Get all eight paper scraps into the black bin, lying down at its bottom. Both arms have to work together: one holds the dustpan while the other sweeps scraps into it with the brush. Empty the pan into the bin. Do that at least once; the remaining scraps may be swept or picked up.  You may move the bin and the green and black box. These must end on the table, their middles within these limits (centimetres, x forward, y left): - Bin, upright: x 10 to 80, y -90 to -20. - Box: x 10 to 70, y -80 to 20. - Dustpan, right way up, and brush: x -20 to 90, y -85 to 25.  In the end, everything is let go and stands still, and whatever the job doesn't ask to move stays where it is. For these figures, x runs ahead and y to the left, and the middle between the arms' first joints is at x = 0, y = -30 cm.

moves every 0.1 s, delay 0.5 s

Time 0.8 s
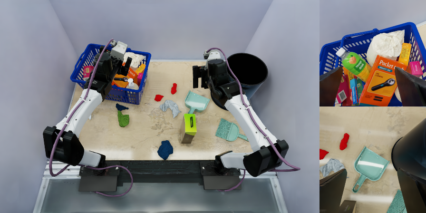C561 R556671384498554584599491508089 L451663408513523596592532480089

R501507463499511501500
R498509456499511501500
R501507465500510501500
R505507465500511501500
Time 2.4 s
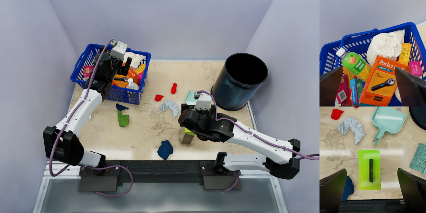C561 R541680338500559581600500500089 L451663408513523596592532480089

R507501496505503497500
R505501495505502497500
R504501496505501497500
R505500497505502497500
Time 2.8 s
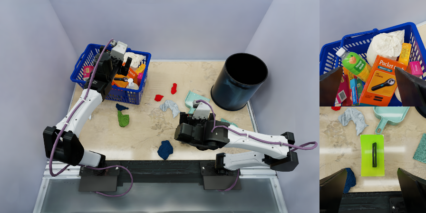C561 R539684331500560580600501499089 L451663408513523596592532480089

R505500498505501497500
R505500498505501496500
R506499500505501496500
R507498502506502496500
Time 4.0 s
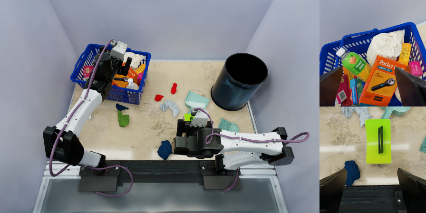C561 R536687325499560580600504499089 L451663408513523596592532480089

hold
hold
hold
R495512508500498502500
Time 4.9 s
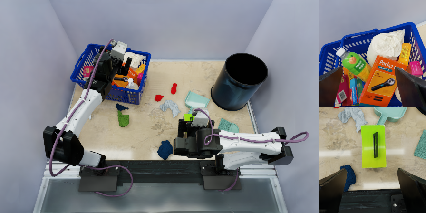C561 R538686326502556583600499498089 L451663408513523596592532480089

R486519514499498506500
R482516512499497507500
R485517512498498507500
R488516510498498506500
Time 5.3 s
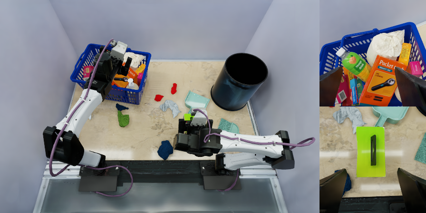C561 R540694331502555583600498499089 L451663408513523596592532480089

R488511508498498507500
R490510506498498506500
R491508505498498506500
R491507505498499506500
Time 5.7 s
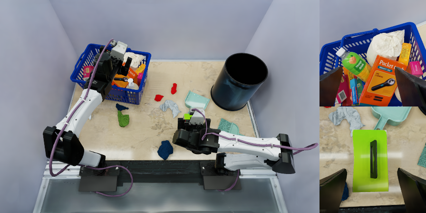C561 R540701336503555584600496499089 L451663408513523596592532480089

R491507504497499505500
R491507505497499505500
R492507504497499505500
R492506503498499505500
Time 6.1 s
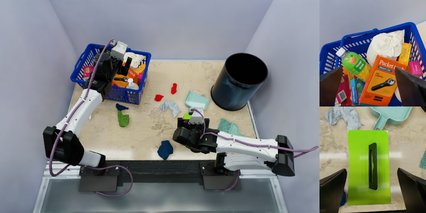C561 R541705338504555584600496499089 L451663408513523596592532480089

R490504501498498505500
R489501501498498506500
R489501501498498506500
R489501501498499506500
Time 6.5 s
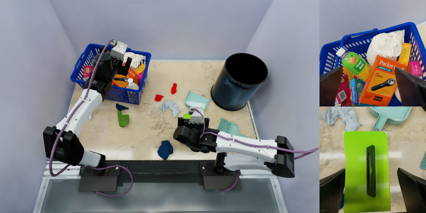C561 R542707339504555583600495498089 L451663408513523596592532480089

R490501501498499506500
R491500501498499505500
R494500500499499503500
R496500500
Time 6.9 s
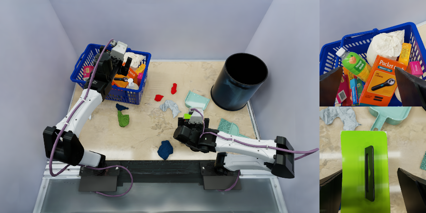C561 R542708339505555583600495498089 L451663408513523596592532480089

R498499500
hold
hold
hold
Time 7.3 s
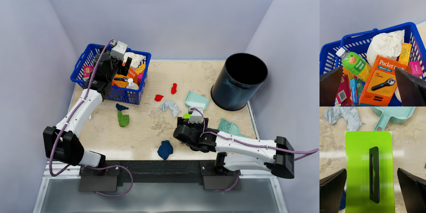C561 R540709340502557582600499499089 L451663408513523596592532480089

R500499500500500500460
R501499500500500500460
R501499500500500500460
R500499500500500500460
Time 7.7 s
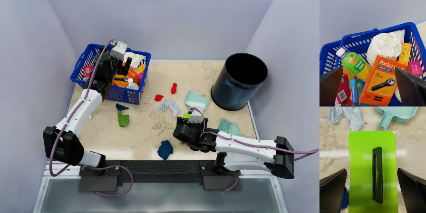C561 R539709340501557582600500499089 L451663408513523596592532480089

R500499500500500500460
R500499500500500500460
R501499500500500500460
R501500500500500499460
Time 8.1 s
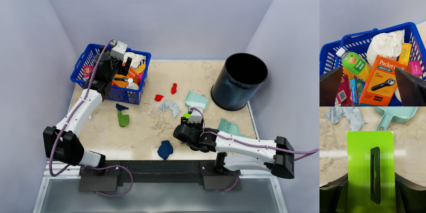C561 R539709340501557582600500499051 L451663408513523596592532480089

R502496499
R503493499499500498490
R510486500499498497490
R516480500499497497490
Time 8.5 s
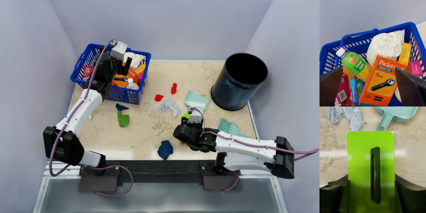C561 R539709340501557582600500499047 L451663408513523596592532480089

R528478503500496499490
R536478506501496500490
R542484507501496500490
R543496506500495498490
R530505502499494496490
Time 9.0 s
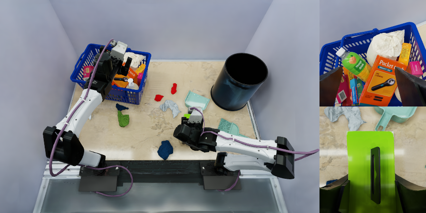C561 R541708339501558581600498500048 L451663408513523596592532480089

R520508502499494497490
R511507504500495499490
R511506505501497501490
R510502508504499503490
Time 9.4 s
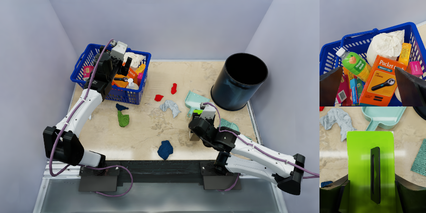C561 R553701341499557582600502500048 L451663408513523596592532480089

R501498508505497503490
R497498508505497504490
R495499508505498504490
R496500508505500504490
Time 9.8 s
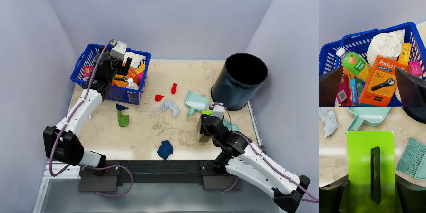C561 R563704341501559580600498500048 L451663408513523596592532480089

R497501509505501504490
R497500509505501504490
R498499509506502504490
R497499508505501504490
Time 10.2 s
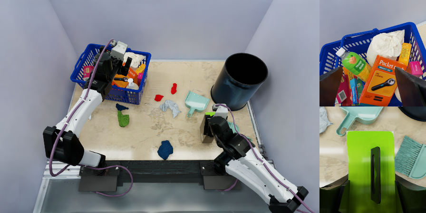C561 R567706340501560580600497500048 L451663408513523596592532480089

R495499507504500503490
R496498507503500503490
R495498507503500503490
R495498507503500503490
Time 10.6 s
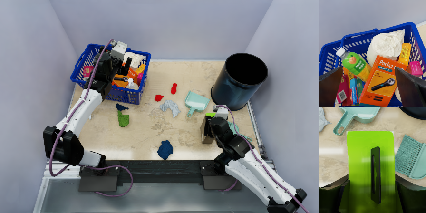C561 R568708341502559580600497499048 L451663408513523596592532480089

R495498506503500502490
R495498506503500502490
R496498505
R497498504
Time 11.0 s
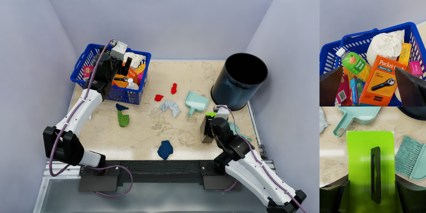C561 R568708341502559581600498499048 L451663408513523596592532480089

R498497502
R499497501
R500497501
R500498501
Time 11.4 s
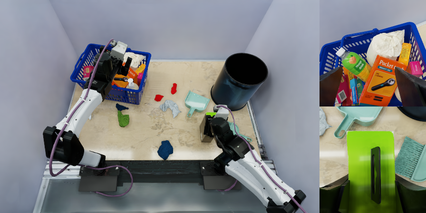C561 R567708342502557582600499498048 L451663408513523596592532480089

R500498501
hold
hold
hold
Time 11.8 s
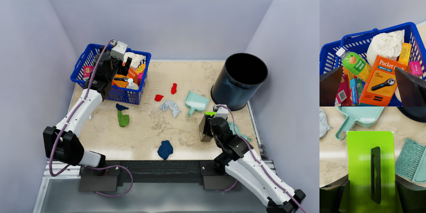C561 R567708342501557582600500498048 L451663408513523596592532480089

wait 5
R501498500500500500522
R501498500500500500522
R501499500500500500521
hold
R501501498
R501501497
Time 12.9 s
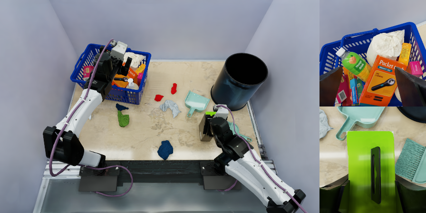C561 R567708343501557582600500498048 L451663408513523596592532480089

R501501497
R502503497
R503504496
R505502492497501498500
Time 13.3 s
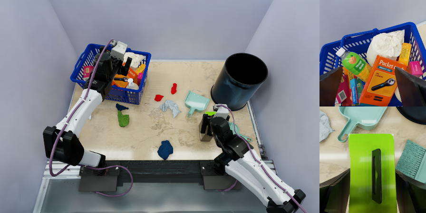C561 R566707343501555583600501498068 L451663408513523596592532480089

R506500489496502498500
R507491484496503497500
R508483481497504498500
R508476477498504498500
R512474475498506497500
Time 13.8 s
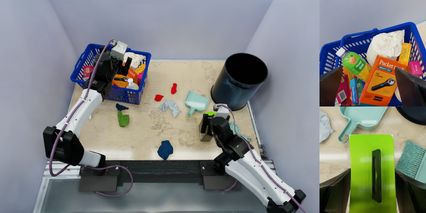C561 R567707343501555583600501498068 L451663408513523596592532480089

R512473473497505496500
R513472473496505495500
R513476473493501493500
R513479473491497491500
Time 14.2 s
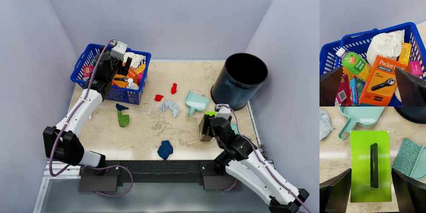C561 R567702340501556583600500498068 L451663408513523596592532480089

R516487475488492489500
R516493477485487487500
R518502478483483486500
R516507477480477485500
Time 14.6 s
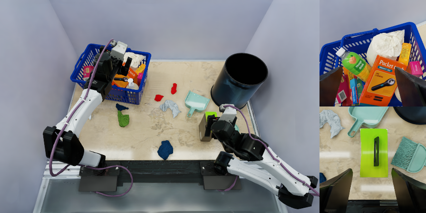C561 R566690333497556583600503502068 L451663408513523596592532480089

R515512477479472485500
R514514478479467486500
R513518483481464487500
R511521488483461488500
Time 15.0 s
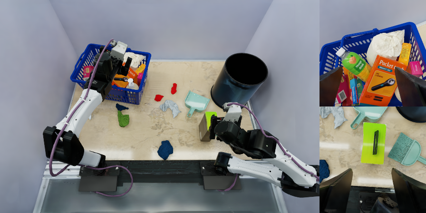C561 R568682327494562578600499508068 L451663408513523596592532480089

R513525496484459489500
R517529503484460490500
R511528506486465494500
R512531509487467497500
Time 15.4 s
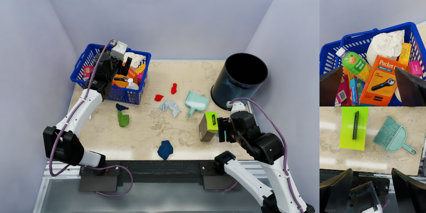C561 R578684323500576565598488514068 L451663408513523596592532480089

R513530510490470499500
R520532511490475499500
R525534514491478500500
R526534518492478501500
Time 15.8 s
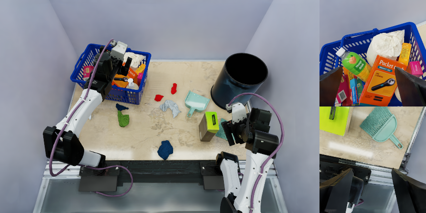C561 R588688321502585553592477533068 L451663408513523596592532480089

R528535519494479502500
R519528515496483502500
R518530515497484502500
R518531514497484502500
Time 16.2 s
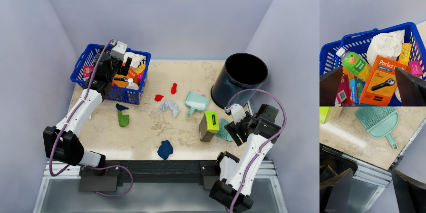C561 R595695323497591541581478554068 L451663408513523596592532480089

R522535514495484502500
R517531510495487503500
R516534509494486502500
R516535508494486501500
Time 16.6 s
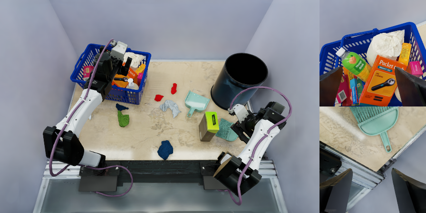C561 R605704328493595530572484568068 L451663408513523596592532480089

R517534507494486500500
R513533505494488502500
R508531502494490502500
R503527500495492503500
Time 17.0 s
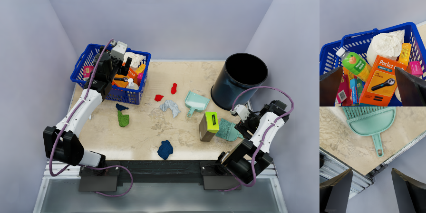C561 R613712332489596524563488577068 L451663408513523596592532480089

R499525498494493504500
R496524496494494505500
R494522495494495505500
R492519495495495505500
